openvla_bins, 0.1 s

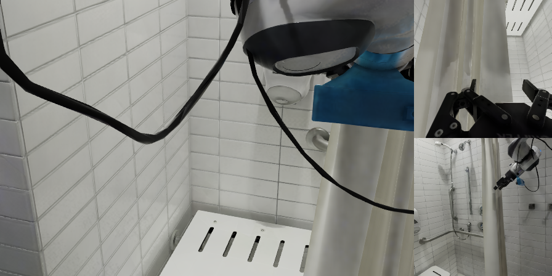R 219 -74 695, 23 23 95, -96 -13 27, 85. Camera 1156, 0 -90 -43

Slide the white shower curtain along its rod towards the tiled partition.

130 126 133 128 128 128 255
